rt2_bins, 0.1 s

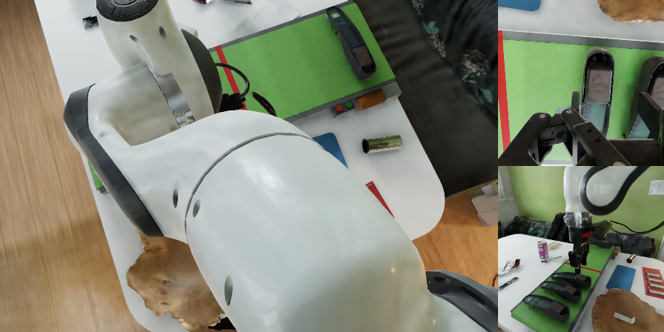R 555 320 159, -3 1 -100, -47 88 2, 61. Camera 298 178 854, 24 0 -97, 5 -100 1

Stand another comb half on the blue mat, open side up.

0 128 128 128 128 129 127 76
